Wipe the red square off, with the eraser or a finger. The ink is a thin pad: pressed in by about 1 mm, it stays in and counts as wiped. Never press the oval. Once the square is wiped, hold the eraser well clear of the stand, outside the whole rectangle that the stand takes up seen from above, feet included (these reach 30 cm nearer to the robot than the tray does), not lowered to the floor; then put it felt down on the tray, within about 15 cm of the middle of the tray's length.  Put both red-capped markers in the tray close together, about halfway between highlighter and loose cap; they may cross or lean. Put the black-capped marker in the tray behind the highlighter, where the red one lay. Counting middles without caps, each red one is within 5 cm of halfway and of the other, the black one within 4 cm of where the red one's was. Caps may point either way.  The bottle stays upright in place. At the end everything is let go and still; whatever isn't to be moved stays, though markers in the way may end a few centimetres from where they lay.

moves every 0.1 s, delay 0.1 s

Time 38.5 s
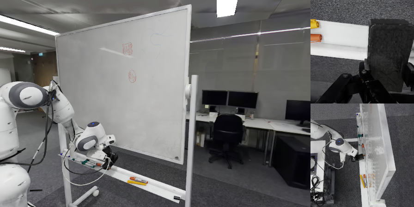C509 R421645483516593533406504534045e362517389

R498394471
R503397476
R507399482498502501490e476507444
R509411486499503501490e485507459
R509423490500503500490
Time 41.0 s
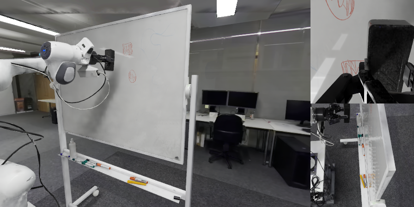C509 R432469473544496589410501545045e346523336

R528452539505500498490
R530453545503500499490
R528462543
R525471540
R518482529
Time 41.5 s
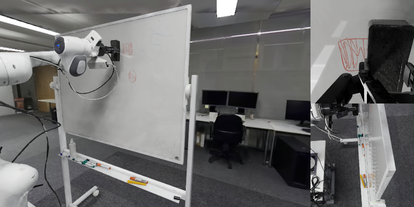C509 R438455484544488589410500544045e355518348

R513488519
R509492511
R506494507
R505496506
R505497506
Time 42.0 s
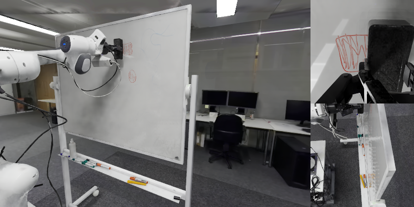C509 R441452488545487589411500545045e358516354

R505498506
R504499505
R502499504
hold
hold
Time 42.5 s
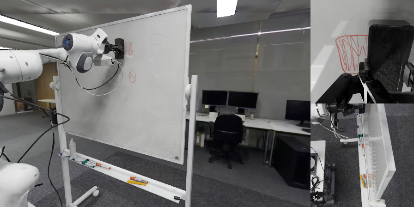C509 R442451490544489589410500544045e359516356

hold
R499501498
R499501498
R499501498
R499501498
R499501498
R499501498
R499501498
R502501503
R504502508
R507502515
R510502522
R511500523
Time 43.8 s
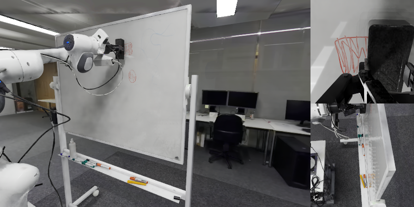C509 R443452491544490589410500544045e360516357

R511497522
R509495519
R508494517
R508494511
R509494508
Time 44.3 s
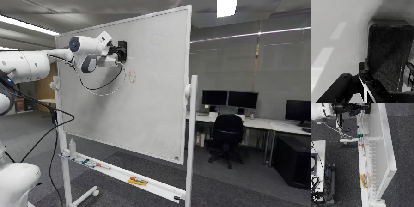C509 R446453497543490590410499543045e362515361

R514495504
R519496501
R523498499
R526499498
R527501498
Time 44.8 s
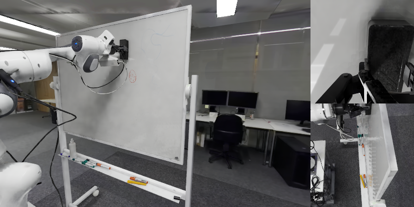C509 R449451495543489590410499543045e364515362

R528502497
R528503497
R527503497
R523504500
R518504502
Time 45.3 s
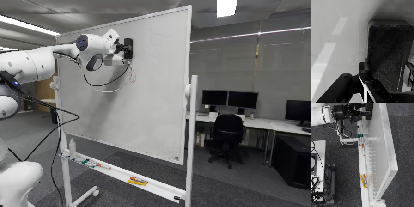C509 R457450491543488590410499543045e368516361

R513504504
R509504506
R507504506
R506504507
R506504506
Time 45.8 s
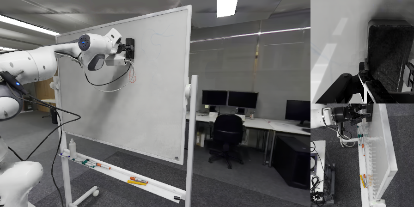C509 R459450491543488590410499543045e369516361

R506504506
R506504506
R506504506
R506504506
R506504506
R506504505
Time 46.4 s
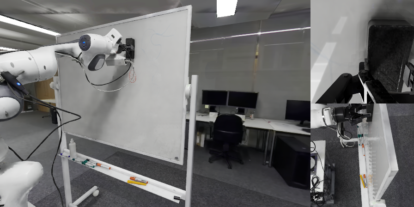C509 R460450491543488590410500543045e369516361

R506504505
R506504505
R506504505
R505504505
R505504505
R505504505
R504504499
R502504493
R497505476
R492507459
R487513446498502501490
R480517439497501503490
R478530432495503506490
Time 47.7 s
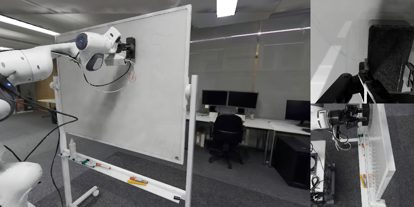C509 R462451482546489588411500546045e366517356

R479541428493506509490
R481554424491509511490
R483562423489511512490
R484566423488511512490
R484567423488512512490
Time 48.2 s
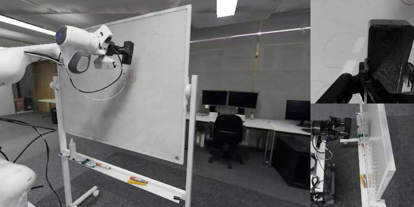C509 R462466455555504583417494555045e350521340

R484567423489512512490
R484566424489513512490
R485566425489513511490
R486565427489514511490
R487564428489514511490
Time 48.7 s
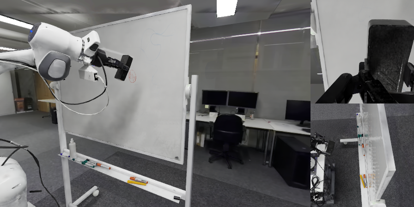C509 R462489426564526573427490568045e331529332

R489564428489514511490
R491563427489514511490
R493563426489514511490
R494562426489515511490
R494561427488515511490
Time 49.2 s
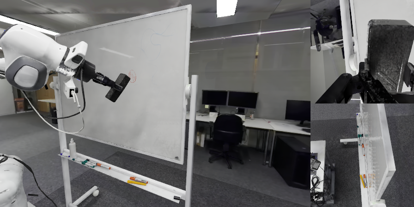C509 R462512398568546557440490579045e316536333

R494561427488515511490
R495560427488515511490
R496559428488514511490
R497558429487514511490
R497552437488512509490
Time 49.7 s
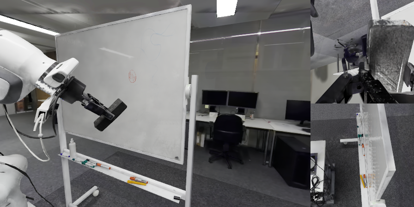C509 R462534369566564539456492589045e308538338

R499546444488511508490
R500534459490508505490
R500524471492506504490
R500513484494504502490
R499507491495503500490
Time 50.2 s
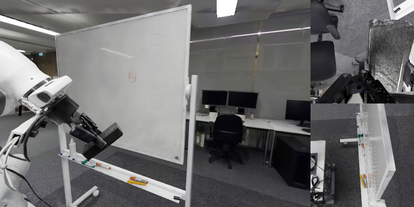C509 R462548352563573527466496594045e307537342

R498503495495502499490
R498501496495502499490
R498501496496502499490
R498501497496502499490
R498500498497502499490
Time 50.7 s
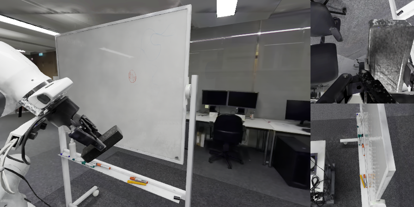C509 R462550350562574525466497594045e307536342

R498500500498501499490
hold
hold
hold
hold
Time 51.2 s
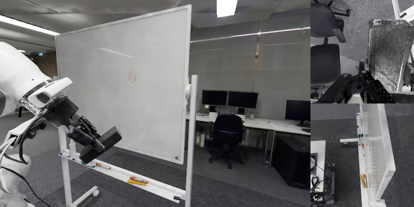C509 R462550350562575522467500594045e306536344

R501498501
hold
hold
hold
hold
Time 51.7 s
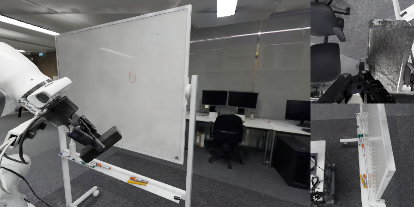C509 R462550350563574522467500595045e306537344

hold
R499504506
R497508511499498500490
R492519526498496501490
R487528538497493502490
R481541555497491503490
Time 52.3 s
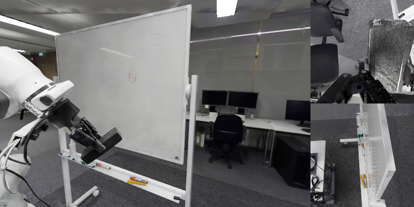C509 R461553354562575523465500594045e305537343

R477549565497489503490
R474555573497487503490
R473557576497486502490
R472557577497486502490
R472556576497486503490
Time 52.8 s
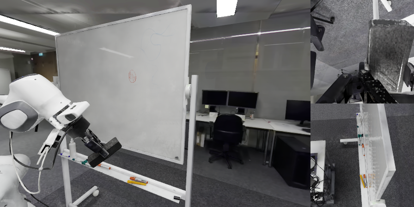C509 R453572378555580526452504588045e302541342

R472556576497487502490
R472555576497487502490
R473556576497487502490
R473556575497487502490
R475557575496487503490
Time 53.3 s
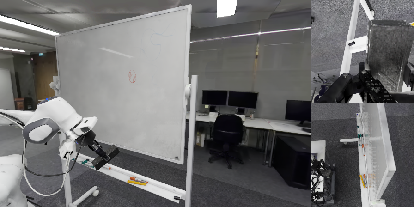C509 R443594407548582530438508578045e305541338

R477558575496487504490
R478559576495487505490
R480560577494488506490
R481561578493488506490
R482563579493488507490
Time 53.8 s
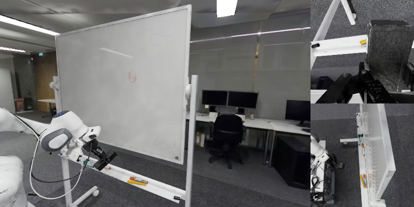C509 R432614434542584534425511565045e320529341

R483564580493488507490
R485564582493488508490
R488566584493488508490
R489569585493488508490
R495571582494489508490
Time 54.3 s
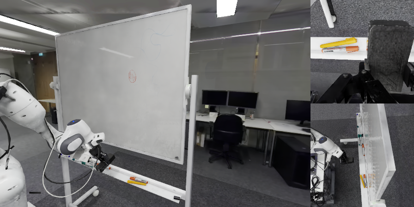C509 R422635460532589534414512550045e345516366

R499572577494490508490
R507570568495491508490
R512568560496492507490
R515563549498494506490
R517559539499496504490
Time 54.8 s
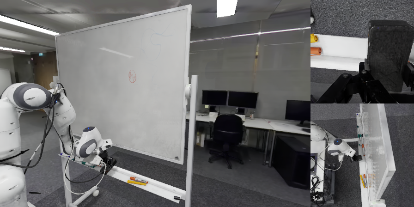C509 R419657483520593532408507538045e368519396

R516549528500497503490
R515541521500498503490
R514530515
R513523512
R510515509
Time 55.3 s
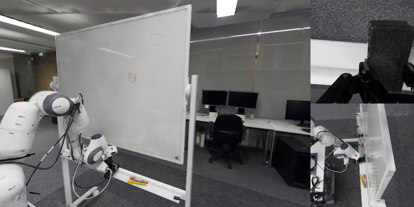C509 R422672491515593532407503537045e380528410

R508510507
R508506505
R507505504
R507505503
R506505502
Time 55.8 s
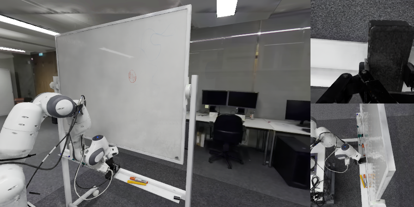C509 R423674492515593533407502536045e382530412

R505505501
R503503500
hold
hold
R498500499
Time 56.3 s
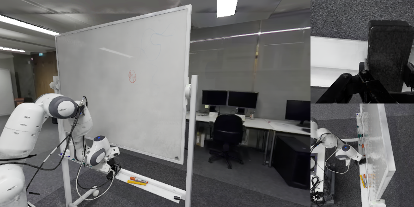C509 R425675493515593533407503536045e384531413

R498500499
R498500499
R498500499
R498500499
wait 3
R499499499500501500515
R499499499500501500515
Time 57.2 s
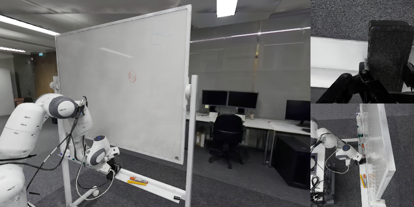C509 R424676493515593532406503535045e384531413

R499499499500501500515
R500499499500501500509
hold
hold
hold
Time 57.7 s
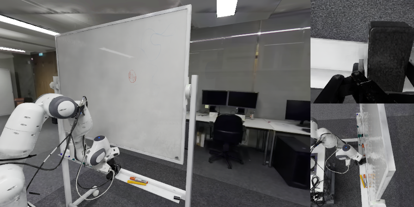C509 R424676493515594532407502536060e384531413

hold
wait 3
R501498499
R501498499
R499493498
R498487496
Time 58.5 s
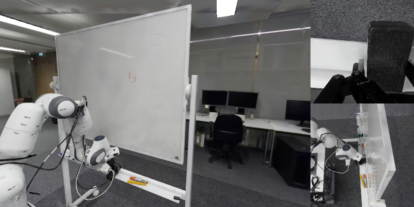C509 R424675493515594532407502536060e383530412

R494474491
R490462486
R485463488501506503500
R483468491503512505500
R477480499505523509500
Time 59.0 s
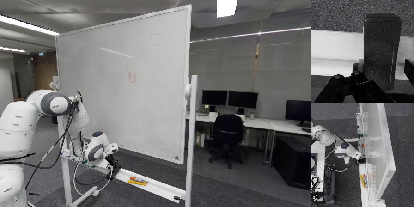C509 R422666492515593533408501539060e379526407

R471491508508531513500
R465498516509538516500
R463501522511541517500
R464501525512543517500
R467501525513544516500
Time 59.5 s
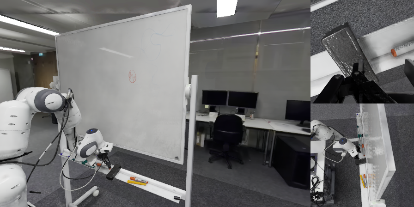C509 R411662496514592536435481574060e371523406

R472505526512545516500
R476509527512545516500
R483517530512545516466
R491524534512545516466
R499530534511541514468
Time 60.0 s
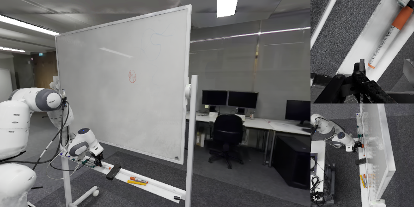C509 R397662504515590542492459591052e363525412

R505533533510538512478
R507530528507529509489
R506525524506521506500
R505518518504512503500
R505513513503507501500
